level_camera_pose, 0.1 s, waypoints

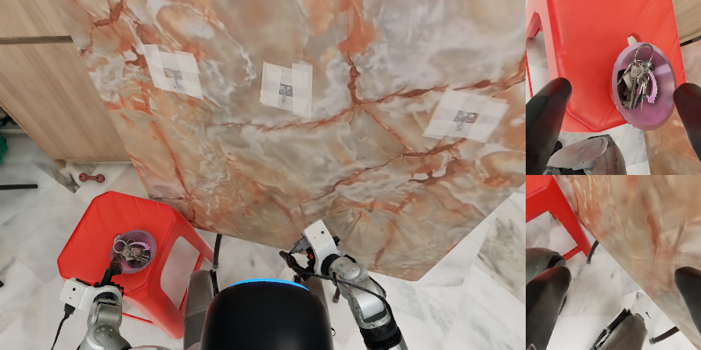R 78 744 277, -47 62 62, 80 1 60, 72. L -372 823 226, -37 66 65, 38 -53 76, 72. Camera 934, -1 85 53, 100 1 0
R520686319453562562580501560072 L407706306463566565538447576072

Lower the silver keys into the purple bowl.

R520686319453563562580501559073 L407704306463566565538446575073
